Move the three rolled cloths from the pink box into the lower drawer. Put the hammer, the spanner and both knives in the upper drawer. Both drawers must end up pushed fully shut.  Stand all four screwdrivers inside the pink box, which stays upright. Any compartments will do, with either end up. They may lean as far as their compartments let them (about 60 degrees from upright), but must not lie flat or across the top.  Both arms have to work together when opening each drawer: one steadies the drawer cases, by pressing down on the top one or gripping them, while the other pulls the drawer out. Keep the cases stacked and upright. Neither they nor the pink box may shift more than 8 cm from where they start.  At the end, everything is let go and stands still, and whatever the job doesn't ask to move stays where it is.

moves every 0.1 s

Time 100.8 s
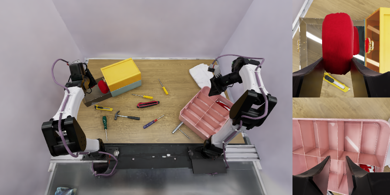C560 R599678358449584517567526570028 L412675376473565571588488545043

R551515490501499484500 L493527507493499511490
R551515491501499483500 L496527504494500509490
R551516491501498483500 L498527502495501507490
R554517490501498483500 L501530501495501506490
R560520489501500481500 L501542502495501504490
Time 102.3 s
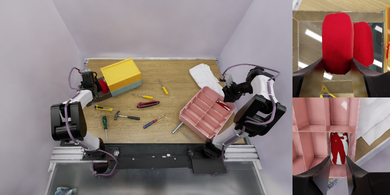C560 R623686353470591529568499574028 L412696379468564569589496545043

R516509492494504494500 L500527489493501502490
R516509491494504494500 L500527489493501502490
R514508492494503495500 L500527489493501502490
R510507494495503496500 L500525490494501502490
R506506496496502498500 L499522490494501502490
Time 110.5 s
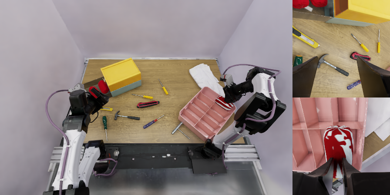C560 R621685349467592519573512567014 L439669342503556583576445534072

R466469501499507510490 L537486480509495482500
R458468501498508512490 L535488484508494483500
R453466502498508513490 L528489489508492484500
R464469501500507510490 L511492498505490488500
R463468501500507510490 L507495502505489490500
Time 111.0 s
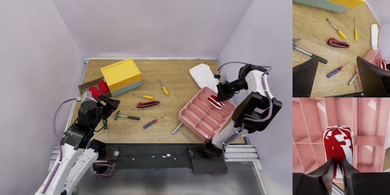C560 R607683350455588515574528561014 L457665333518545588565428523072

R460467501500508511490 L507491504507490490500
R459467500500507510490 L511488503509492490500
R453467500500506512490 L513485504510493489500
R451469498498506514490 L511484506509491488500
R449470497497507516490 L512484506510492488500
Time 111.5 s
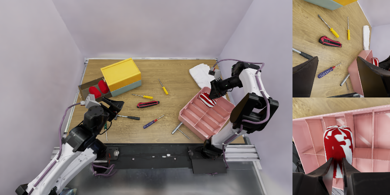C560 R593678351446583514573538556014 L464664331522538590558421520072

R446473496496506517490 L516483505510493486500
R445474495495505518490 L517483505511492485500
R444474496496505518490 L518481506511492484500
R458476498499504515490 L511482507509492486500
R459476499499504515490 L514485507508492486500
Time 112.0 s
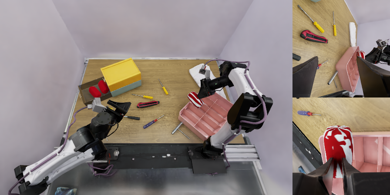C560 R575676350432573508566556550014 L474662330528528592547412512072

R457475500499504516490 L519488505508493485500
R450475501498503518490 L529491501508496484500
R460476500499502515490 L521491502506496487500
R460476501499502516490 L514494503505495490500
R459476502498502517490 L512499501503497494500
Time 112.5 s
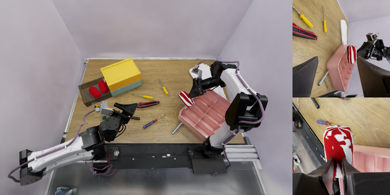C560 R561675351422563505558568545014 L483663328532520593538408507072

R453478501496501519490 L516509498502499497500
R447477501495500520490 L512508498
R447477502494500521490 L505502502501497498500
R450478504494501521490 L498493504502495496500
R450478506494500521490 L497492504502495496500
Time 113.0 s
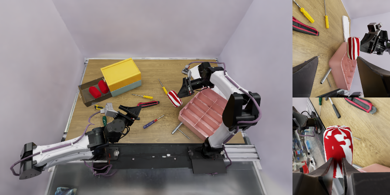C560 R543673350412548499544581540014 L488668327533522592540409507072

R450478508493500521490 L496492504502496497500
R449476510493500522490 L497494504502496497500
R464477508496500517490 L497494503501497498500
R465473509497500517490 L498496502
R463469511498500517490 L498498501
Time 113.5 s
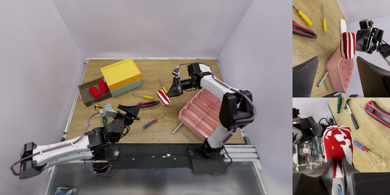C560 R528671351406532495530590531014 L487666328531520593537408507072

R455468509498500519490
R460469506499499517490
R461465502500498518490
R462462499500497520490
R458463493498496521490
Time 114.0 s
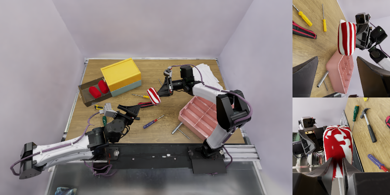C560 R513669351402516493514596522016 L487666328531520593537407507072

R468468493500496517490
R470472496499497515490
R475475500500500513490
R475481501499501512490
R476487500499502510490 L501498500
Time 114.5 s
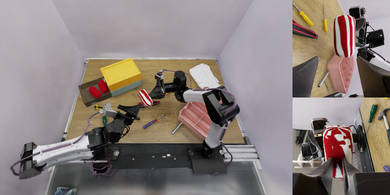C560 R502668347401503486501599513016 L487667328530520593538408508072

R481484503501503509490 L502497500
R486484506502504507490 L502498500
R489484508503504506490 L502499499
R489487508503504505490
R488489507503504504490
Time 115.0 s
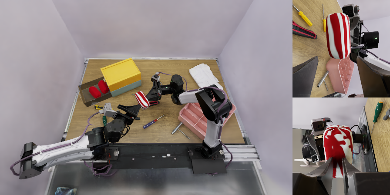C560 R497670345401499485498600508016 L487666328530520593538408507072

R488489508503504504490
R488488508504504504490
R489488509504504504490
R491486510505504504490
R492483511505504505490
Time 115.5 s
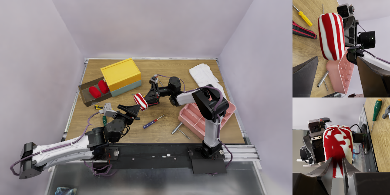C560 R495673344401499484498600505016 L487666328530520593538408507072

R494480511506504505490
R494480511506504505490
R494479511507504505490
R494479511507504505490
R495481510507504504490
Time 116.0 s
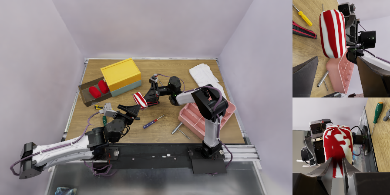C560 R494671346401497485496600507016 L487666328531520593538408507072

R496485508505503503490
R498490504503502502490
R499492501
R500494499
R501495499
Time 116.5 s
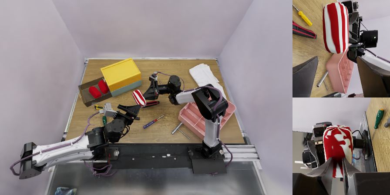C560 R494669347401496488495599509016 L487666328531520593537408507072

R501495499
R501495499
R501496499
R501498499
hold
hold
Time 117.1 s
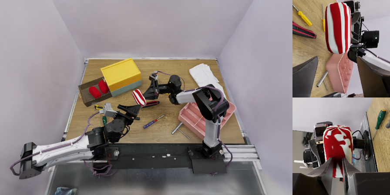C560 R494668347401496488494599511016 L487666328531520593537407507072

hold
L508497510502503498500
L514494518504505496500
L515494519504505496500
L512502519503504500500
L510505515503504501500
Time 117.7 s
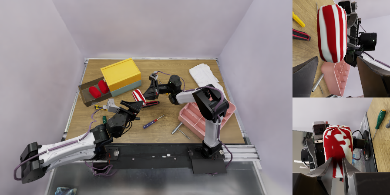C560 R494668347401495488494599511016 L491665334534518592534406506072

L505505515503502501500
L502505512
L501505509501501502500
L499506508501500503500
L498508508500499504500
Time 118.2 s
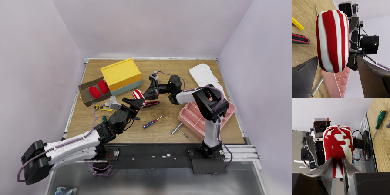C560 R494668347401495488494599511016 L492667338534517592534406505072

L498508509500499504500
L497508509500498504500
L497506509500498503500
L498504507501499503500
L498501505
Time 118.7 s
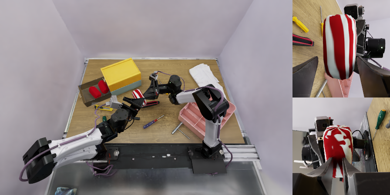C560 R494668347401495488494599511016 L492670340532520593536407507072

L498499504501499502460
L498499503501499502460
L497500503501499502460
L497502502500499503460
L497502502500499503460
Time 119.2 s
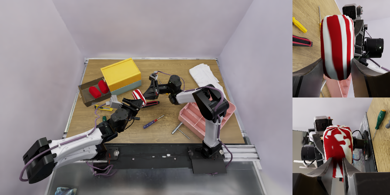C560 R494668347401495488494599511016 L492669341533519593536407506044

L497502502500499503460
L497502502
L497502502
L497502502
L497502501
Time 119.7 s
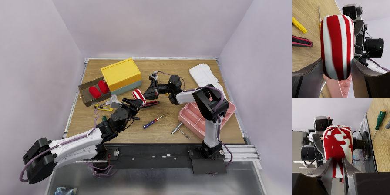C560 R493668347401495488494599511016 L492669341533519593536407506044

L498502501
L498502501
L498502501
L498503501
L498503501
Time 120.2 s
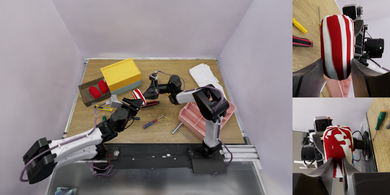C560 R494667347401495488494599511015 L492669341533519593537407506044

L498503501
L498502501
L498502501
L498502500
L498502500
L498502500
R500502499500499499529 L498502500
R500502498500499499529 L498502500
R500502498500499500526 L498502500
L504494499501502494490
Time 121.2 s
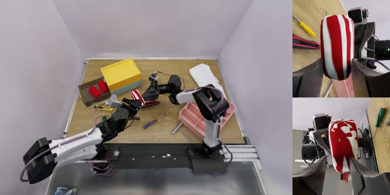C560 R494668346401496486495599509042 L490672342529522593543410508044

R514501503501501500500 L506491498502502493490
R529502503501500500500 L506491498502502493490
R531503501 L506491498502502493490
R530499505503501501500 L495502494497504498490
R523494504505502501500 L483514490492505505490
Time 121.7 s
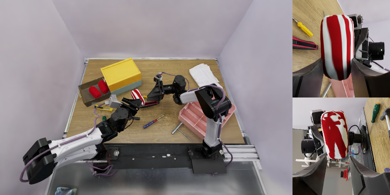C560 R502671348401497486496600508042 L489670342529521593541409507044

R518492503506503501500 L477522488490505509490
R512498505508505497500 L469520489487506514490
R506503509511508494500 L467519490484507519490
R501508511512509491500 L465513492483507521490
R496506516514510490500 L468498494484508520490
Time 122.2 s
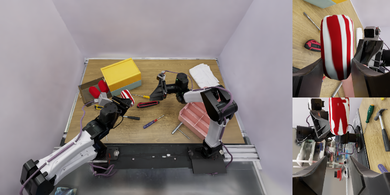C560 R505672348401503489501599517042 L474671342523535591551416519044

R492503523516512490500 L469493495485508520490
R488497527518512490500 L468496495485508521490
R485490531520512490500 L467498496485507521490
R482487530521511490500 L466499497485506521490
R481486529521511491500 L466498498487505520490
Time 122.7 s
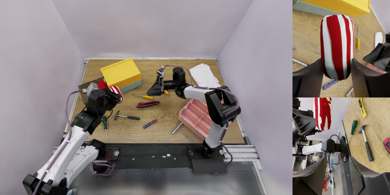C560 R501672357401514501514593533042 L458667346511551585567433532044

R481487529521511491500 L465497500488504519490
R481487531521511490500 L465496502489504518490
R481485532521511490500 L465496504489503517490
R480484534522511490500 L464496507489503517490
R480489534521511489500 L464497509489503517490
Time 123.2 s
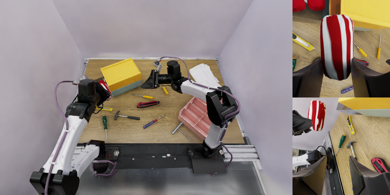C560 R494666366403522514526582551042 L441666350495563578577453543044

R482494532518511490500 L468497509491504515490
R481498533518511489500 L467499509491503516490
R482502534517511489500 L466500510491502516490
R482502533517511489500 L465500511491501516490
R482499534518511489500 L461502514490500517490
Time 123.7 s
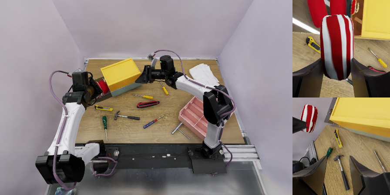C560 R486664374408528527539567563042 L427668355482570570583472549044

R481497534519511489500 L459504515489499518490
R482496534518511489500 L460503514490499518490
R481496534519511489500 L460506515490499518490
R482497535519511488500 L459506516491498519490
R483498533518511489500 L461504518493498518490
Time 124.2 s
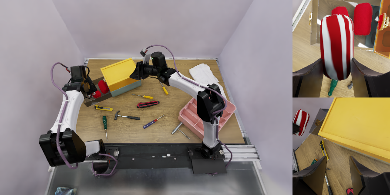C560 R478663384414531540551549571042 L413674360467575558584496554044

R482498535519511488500 L461507520492498519490
R481498536520512488500 L461510521491497519490
R484497532518510490500 L468506518493498516490
R483496533520511489500 L474508516493498515490
R482495535522512488500 L480508513494498514490
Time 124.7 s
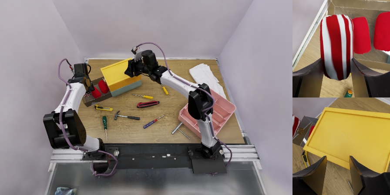C560 R471663392420532551559530575042 L404682365454575547582516555044

R479495535524512488500 L486509513496499512490
R480498530524512488500 L493512514498500509490
R486502519519510491500 L496519512501501507490
R490500514517509495500 L498528511503501505490
R495505512513507498500 L501539505501501504490
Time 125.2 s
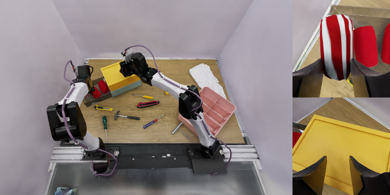C560 R462666398428530562567506574042 L400688369446571545579524556044

R498509513511506501500 L502541502499501503490
R500515511507505501500 L502527503
R501521509504505500500 L502520501499501502490
R501518508503504500500 L502515500499501502490
R501515507503504501500 L503518496497501501490
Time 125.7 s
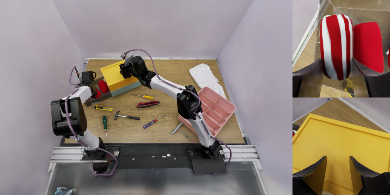C560 R462670399429526565568501573042 L400701368446572544579525556044

R501512507503504501500 L503517494496501501490
R501513506503504500500 L503512495496501501490
R502513506502504500500 L502506497497501501490
R502514506502504500500 L502504497498501501490
R502515505502504499500 L502504497497501501490
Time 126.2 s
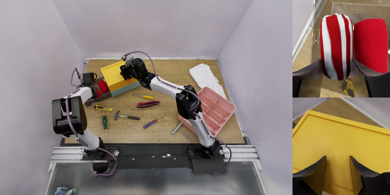C560 R462673399429526566568501573042 L400703368446572543579526555044

R502515505502504499500 L502504497497501501490
R502516505501504499500 L502504497497501501490
R502513505501503499500 L502504497
R502512505501503499500 L502503497498501501514
R502512505501503499500 L502502497499501501514
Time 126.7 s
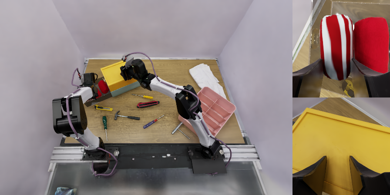C560 R462674400429526566568501573042 L400704367446572542579528554050

R502512505501503499500 L501502498499500500513
R502513505501503499500
R502512505501503499500
R502512504501503499500
R503512503500503498500
